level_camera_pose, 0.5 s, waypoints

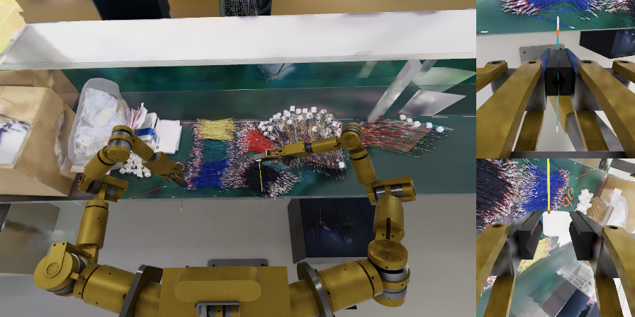R 70 973 499, -80 59 13, -60 -78 -17, 29. L -264 1026 402, 34 94 -11, 94 -34 1, 1. Camera 1226, -2 89 46, 100 2 0
R518743375420559513440422483029 L434757351534594489594466501001

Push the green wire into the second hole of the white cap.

R518743375420559513440422483000 L420755358537593498593463497000
